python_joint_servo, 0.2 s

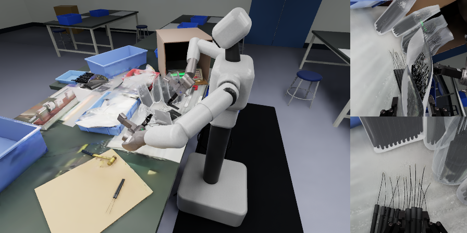R joints 95 31 -124 -124 140 -34 -76, 377 -129 73, 53 -13 -84, -32 -94 -6, 26. L joints -67 55 102 -75 -104 29 -58, 427 123 109, 6 -98 -21, -41 -21 89, 44. Camera 17 951 818, 22 -76 -61, -96 -28 0
right.servo_j([1.653, 0.544, -2.169, -2.157, 2.446, -0.587, -1.323])
right.gripper.move(0.026)
left.servo_j([-1.169, 0.969, 1.779, -1.302, -1.823, 0.501, -1.012])
left.gripper.move(0.044)

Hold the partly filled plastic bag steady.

right.servo_j([1.693, 0.472, -2.083, -2.083, 2.440, -0.460, -1.306])
right.gripper.move(0.000)
left.servo_j([-1.171, 0.974, 1.776, -1.308, -1.828, 0.504, -1.015])
left.gripper.move(0.000)
